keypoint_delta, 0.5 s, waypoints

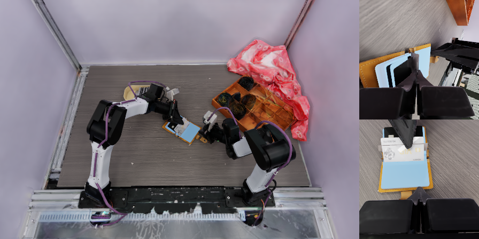R 85 947 464, -75 37 55, 59 0 80, 0. L -7 933 511, 84 54 -1, 50 -80 -32, 0. Camera 966, -1 87 49, 100 2 0

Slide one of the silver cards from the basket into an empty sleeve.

R500502498502503501502504500 L499499500497506505501498502
